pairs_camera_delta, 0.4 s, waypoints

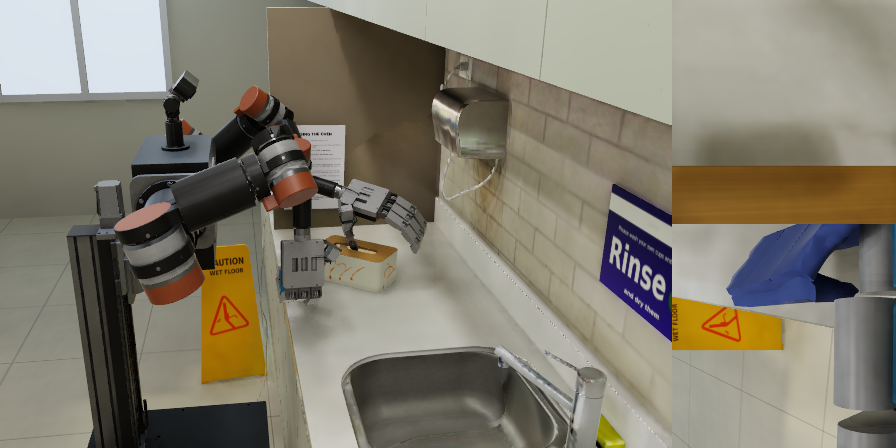R -76 134 1798, -25 0 97, 51 -85 13, 0, tips -97 -78 126, -87 -93 122, -50 -86 89, -26 -103 87. L 108 52 1976, 9 73 68, 99 -13 1, 143, tips -104 37 147, -157 205 126, -125 219 128, -95 235 127. Camera 840, 0 -94 -34

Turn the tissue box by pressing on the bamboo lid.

R: position x=+5 y=+3 z=+30 rotation rx=+1.4 ry=+20.7 rz=+14.4 thumb thumb_x=+0 thumb_y=+0 thumb_z=+0 index index_x=+0 index_y=+0 index_z=+0 | L: rotation rx=+0.1 ry=+0.0 rz=+0.0 grip=+1 thumb thumb_x=+0 thumb_y=+0 thumb_z=+0 index index_x=+0 index_y=+0 index_z=+0 middle middle_x=+0 middle_y=+0 middle_z=+0 ring ring_x=+0 ring_y=+0 ring_z=+0
